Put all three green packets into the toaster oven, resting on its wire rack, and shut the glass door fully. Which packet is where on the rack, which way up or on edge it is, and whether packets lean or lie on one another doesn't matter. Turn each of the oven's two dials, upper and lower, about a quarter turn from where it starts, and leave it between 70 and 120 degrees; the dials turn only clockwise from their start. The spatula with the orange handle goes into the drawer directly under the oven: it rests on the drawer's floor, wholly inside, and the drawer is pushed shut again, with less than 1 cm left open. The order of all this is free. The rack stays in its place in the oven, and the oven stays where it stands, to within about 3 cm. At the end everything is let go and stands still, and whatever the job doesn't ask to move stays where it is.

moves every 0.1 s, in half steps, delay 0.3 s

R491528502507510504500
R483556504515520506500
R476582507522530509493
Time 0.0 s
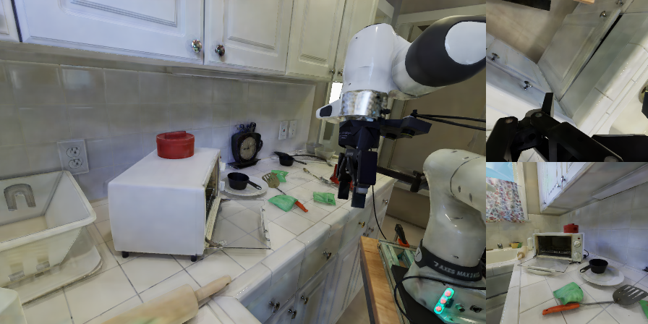C518 R556555355494596472484471406088e679473367

R473598508526534510493
R477582511523530508495
R476580513521532507500
R472580514520534509500
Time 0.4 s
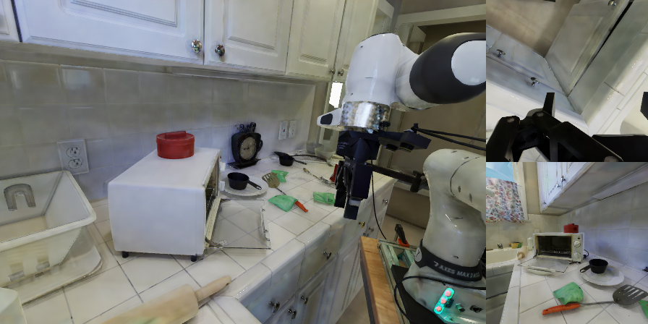C518 R554563355489597479477477406083e679473366

R472568512517530508500
R473576510519530509492
R471580510520532509492
R473570508517528508494
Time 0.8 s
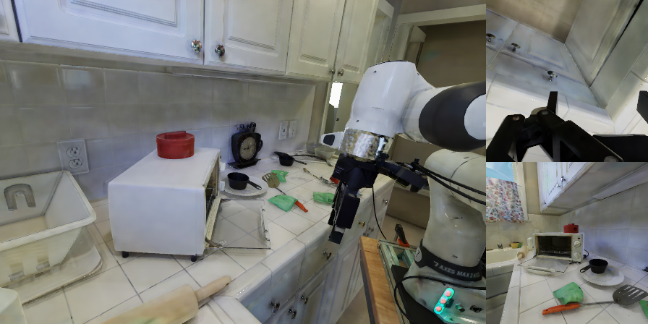C518 R551575356483598492464487408080e675472362

R473578508519530507490
R469584509521532507490e393476440
R471574510519528507493
R471582510517526506500
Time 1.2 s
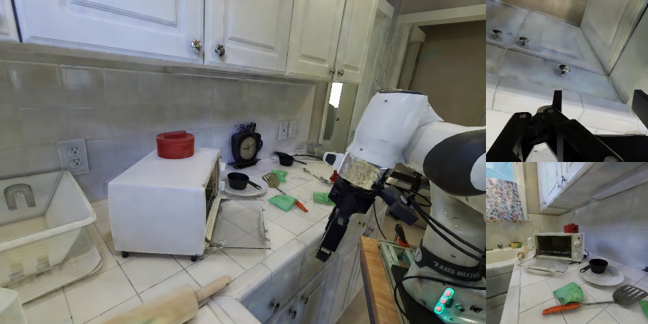C518 R547586357478597506450494414071e666469355

R469584509515526506500
R465586508515526508500
R464592506511524507500
R462592505507520506500
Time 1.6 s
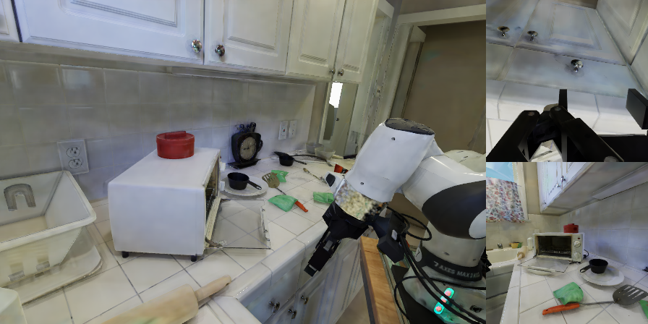C518 R545596359476595519440501420063e654467347

R461594507505518503500
R460594511503514503500
R461594517501510502500e360550448
R461594524501508502500
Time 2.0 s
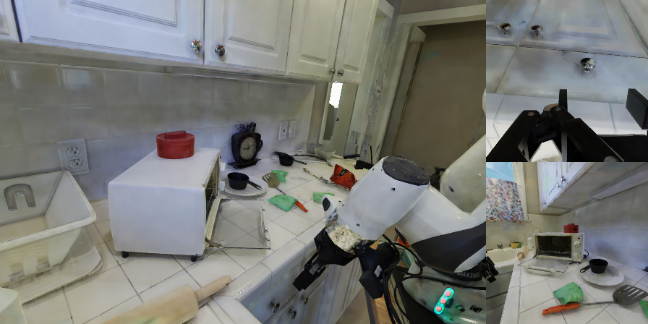C518 R542610362475592530431505427063e636468337

R461592534503506503500
R464588537503504503500
R467580533506502501500
R473568528
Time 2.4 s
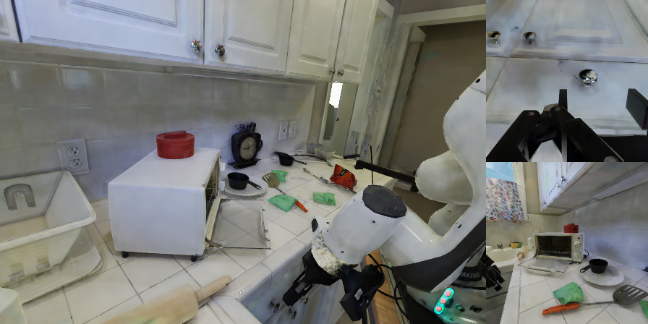C518 R538623364476592531428505431063e616474331

R475558521
R476550515
R478544513
R481538512
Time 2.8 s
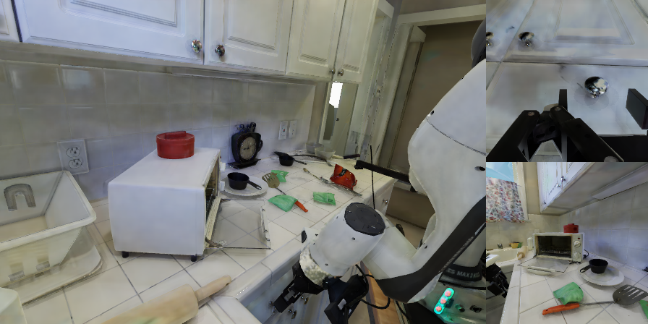C518 R535633369477592532427505432063e602481328

R483534510
R484530508
R486528507
R486528507
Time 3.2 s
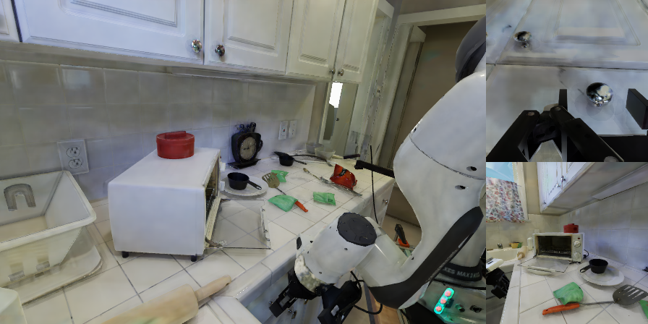C518 R533639371477591533427506432063e596486326

R486524507
R488520505
R489516504
R490512500
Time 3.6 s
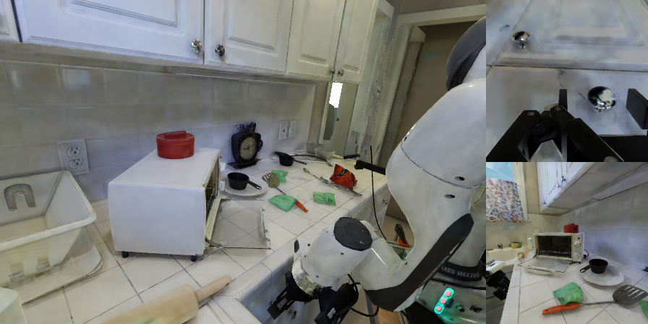C518 R532641372477591533427506432063e593489326

R492510500
R492510500
R492508500
R494508501
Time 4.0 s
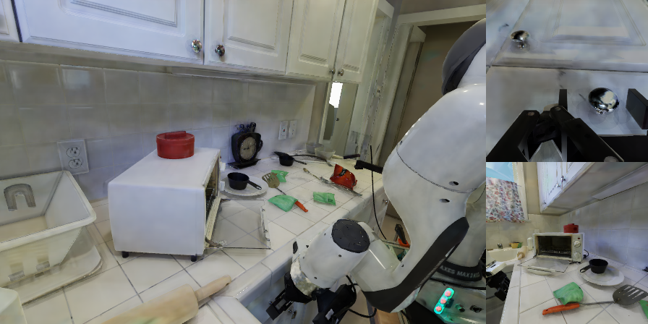C518 R532642372476591534427506432063e592490325

R496506501
R498504500
hold
hold
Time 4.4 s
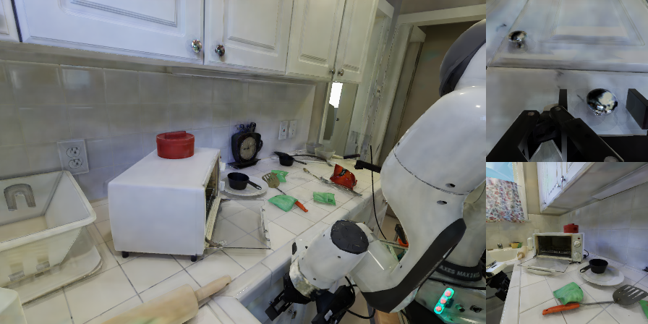C518 R531643372476591533427506432063e591491325

hold
hold
hold
R500498500500500500460
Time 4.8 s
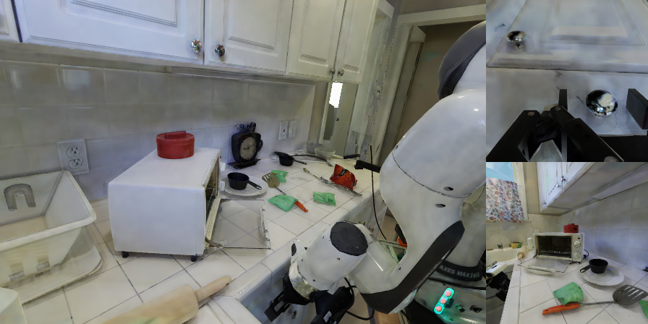C518 R531644372476591534427506432063e591492325

R500498498500500500460
R500498500500500500460
R500498500500500500460
R500498500500500500460
R505498503500502500467
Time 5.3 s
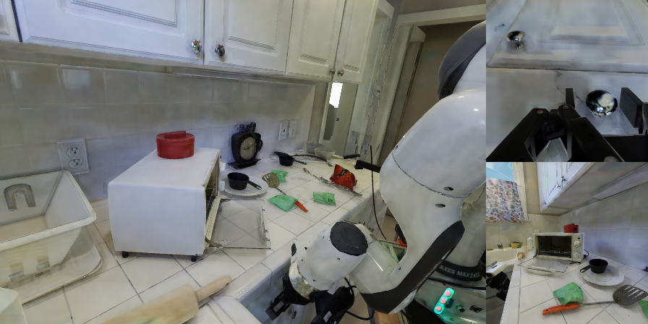C518 R531644372476591534427506432042e591492325

R505498503500502500468
R505498503500502500468
R525498481495502497468
R545500459489502493490
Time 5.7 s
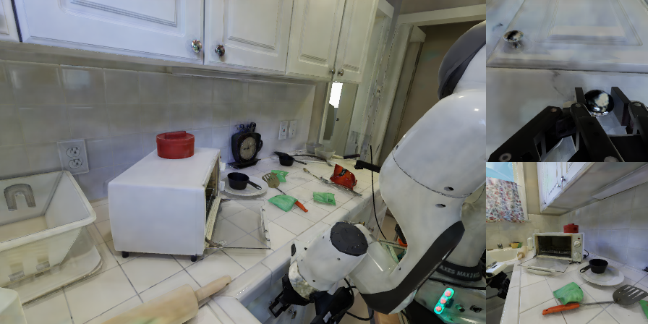C518 R530644371475591533428505431032e591492325

R566500438484502488490
R584500415481502485490
R586502414481502485490
R592502409483502486490
R595502405484502488490
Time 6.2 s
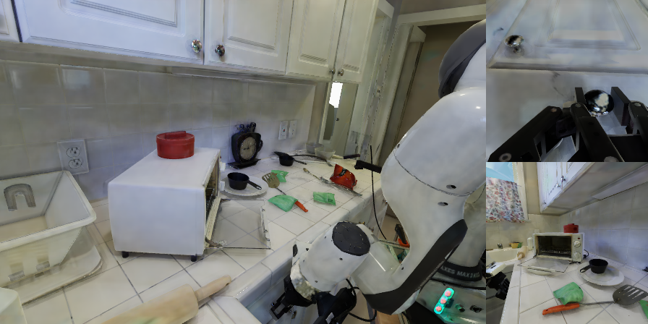C518 R532644369476592531428505431032e592491326

R587502412488502489490
R592500409492502492490
R592500407493502494490
R589500412495502495490
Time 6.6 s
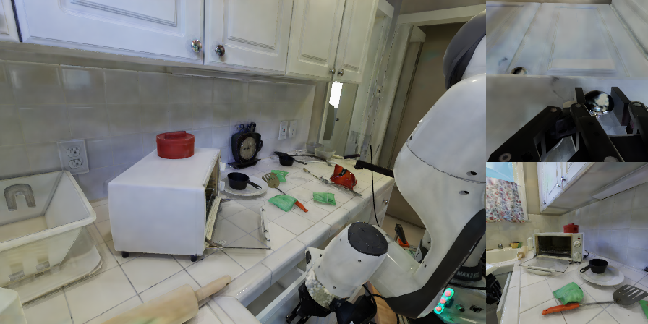C518 R542644358480595524428502431032e596486328

R589500410
R589500410497502497490
R583500419
R584500417
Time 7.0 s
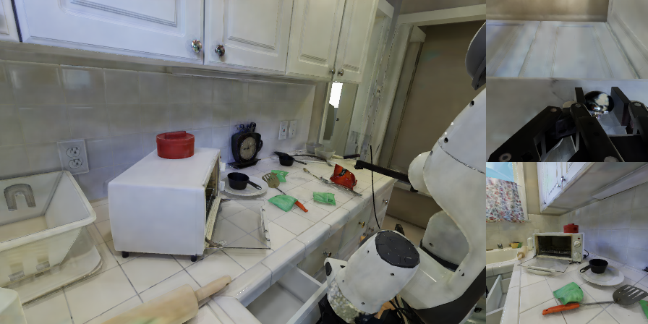C518 R550644349481596522428501431032e602484325

R585500418496502499490
R578500424
R572500431
R553500451
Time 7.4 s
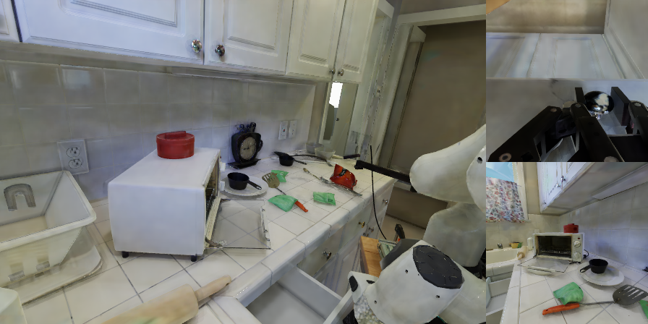C518 R560644339480596521428501431032e611483321

R537500468
R525500481
R519500488
R519500490500502498514
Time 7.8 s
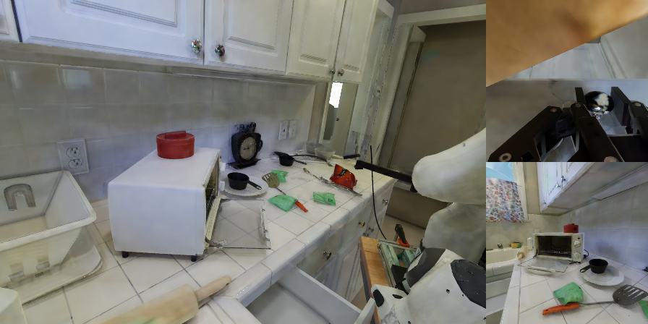C518 R567644331480596520428499431032e619482319

R519500488500502498512
R519500490500502498512
R516498494500502498506
R509466498499502496500
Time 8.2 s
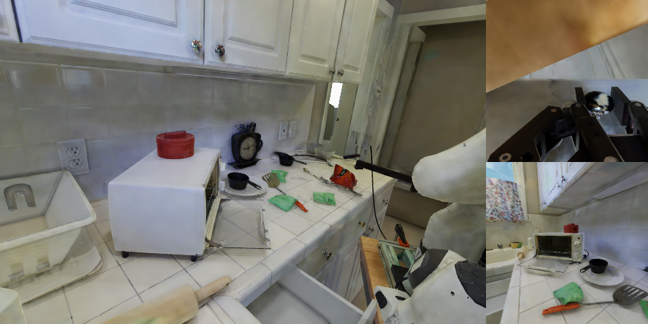C518 R568644331480596520428499431035e620482319

R504432499
R503392497
R514364495493498494500
R518352504490496489500e633406674
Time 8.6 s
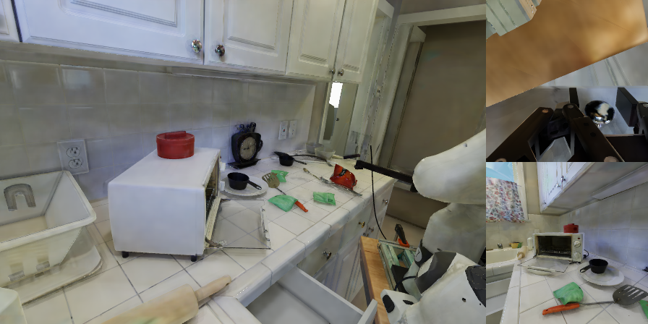C518 R570643329480596521427500432044e623481320

R517344516487496485500e652424680
R497340540484496480509e648444673
R476332556479496476509e647462660
R475356545478496478507e624474636
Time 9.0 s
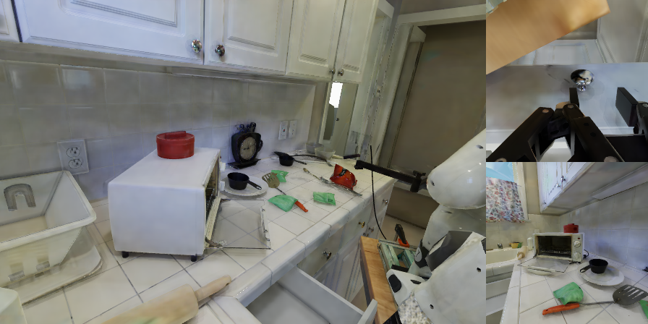C518 R568627328480596521426499433044e638471332

R456346553472494479500e617484621
R460368540475492484500e602492596
R445362549473492485500e593500578
R433360556472492487500e573504555
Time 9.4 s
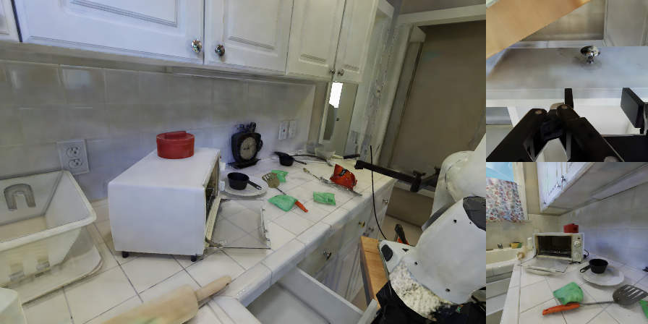C518 R567617334486597520425503434053e647467343

R423364564476492490500
R430386559481494493500
R440408554487494495500
R457440543494496499500
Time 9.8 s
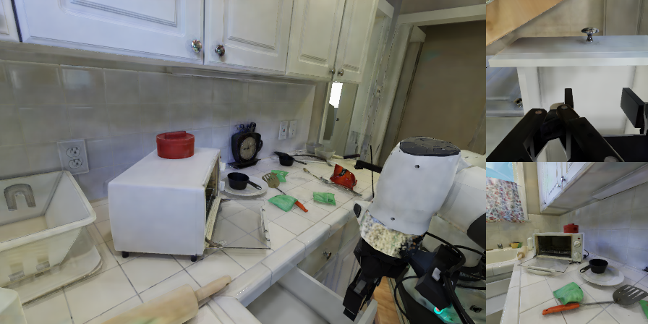C518 R561601340497600508425503434053e656465353

R469460536
R478476530
R483482527503496503500
R481482526503496503500
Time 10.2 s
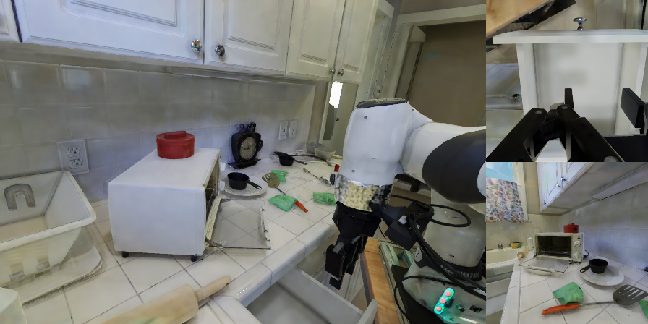C518 R555590345501600499426500433053e657465355

R481482526503496505500
R484484523
R490488516
R496492509
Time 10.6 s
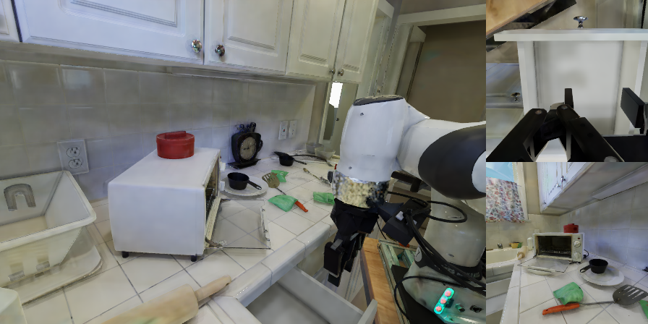C518 R554589346502600499426500432053e657465355

R499496504
hold
hold
hold
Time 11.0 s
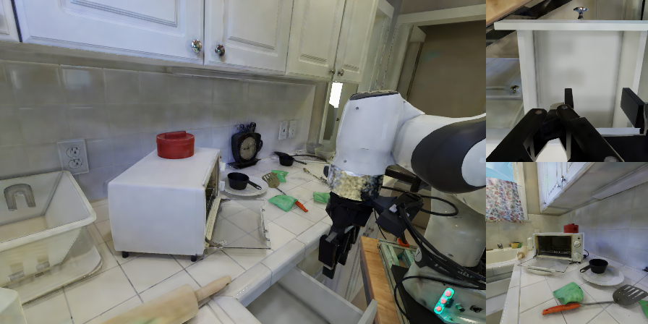C518 R552588348500600499427500432053e657465355

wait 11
R500494527500502500500
R499490555500504500500
R498488561
R500484578500506500500
R500480586502506500500
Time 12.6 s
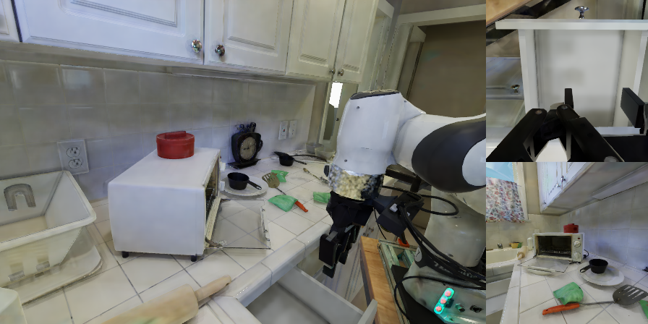C518 R552588349500600500427500432053e658465355

R502478597502506500500
R502478603502506500500
R504478604500506500500
R506480604500508500500
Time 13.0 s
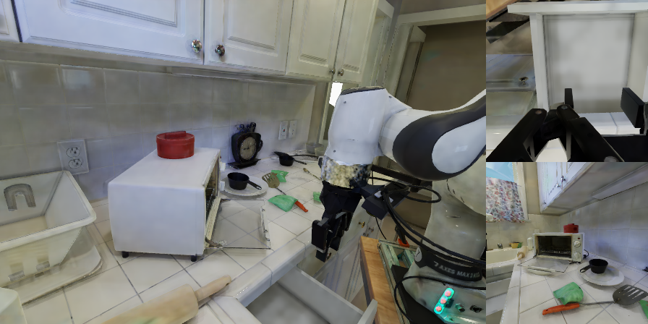C518 R552586360500600500425500434053e658466355

R506482604500508500500
R506484604502508500500
R506486602502508500500
R506488602502508500500
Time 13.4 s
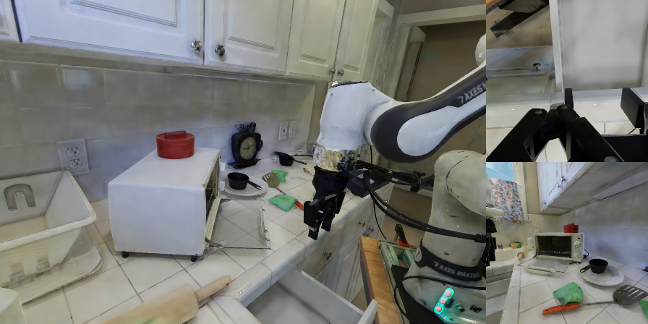C518 R552583377500600500422500437053e658466354

R504488602502508500500
R502490603501508502500
R500494605501508502500
R498498604501508502500
